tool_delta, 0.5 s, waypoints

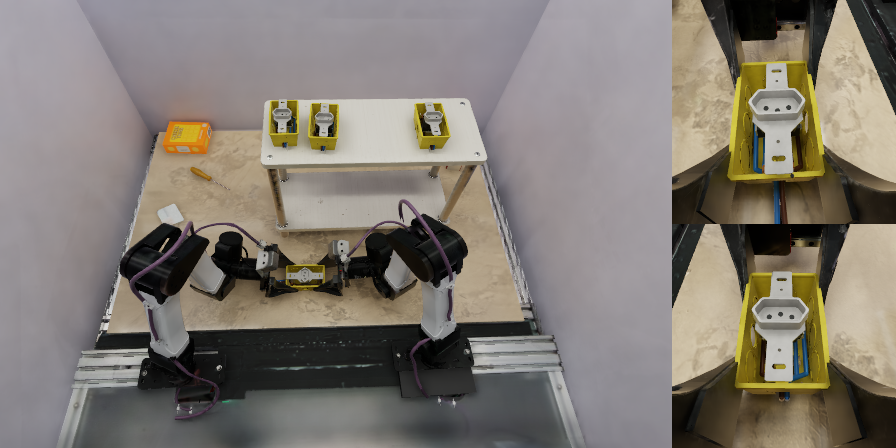R -24 949 382, -98 18 -4, -4 1 100, 61. L -87 952 380, 98 18 0, 0 -1 -100, 60. Camera 983, 2 87 50, 100 -3 0

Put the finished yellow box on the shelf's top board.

R500500500500500500490 L501499500500500501526
